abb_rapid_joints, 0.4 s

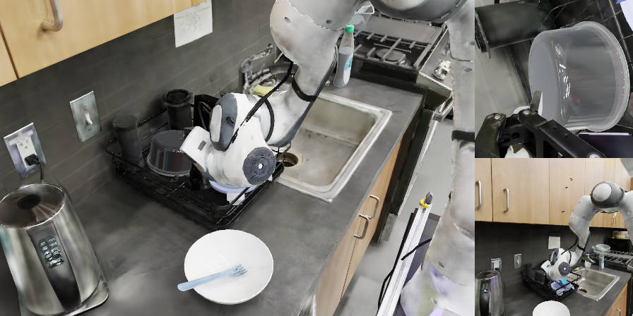R joints -5 20 6 -132 -141 142 79, 633 -46 110, 79 -37 -48, -35 38 -86, 89. Camera 107 600 726, 40 -69 -60, -87 -50 0
MoveAbsJ [-4.7,19.9,5.7,-131.6,-140.6,141.8,79.2], vmax, fine, tool0;
g_MoveTo 88.8;

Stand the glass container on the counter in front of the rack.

MoveAbsJ [-4.7,21.5,6.1,-131.3,-141.9,140.1,82.0], vmax, fine, tool0;
